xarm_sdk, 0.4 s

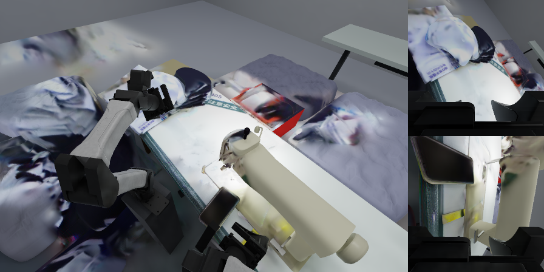R 72 -72 289, 82 -3 -57, 56 -7 82, 72. L 255 462 391, 71 27 -65, 63 -65 42, 74. Camera -118 -3 922, 53 38 -76, 60 -80 1
right.set_servo_cartesian([71.5, -71.7, 289.4, 124.5, -2.4, 86.0])
right.set_gripper_position(832)
left.set_servo_cartesian([255.1, 461.7, 390.9, 147.3, -39.5, 66.3])
left.set_gripper_position(850)

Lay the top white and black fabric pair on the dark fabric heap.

right.set_servo_cartesian([71.4, -71.4, 289.2, 124.6, -2.6, 86.0])
right.set_gripper_position(850)
left.set_servo_cartesian([243.9, 488.7, 380.6, 133.4, -30.2, 90.3])
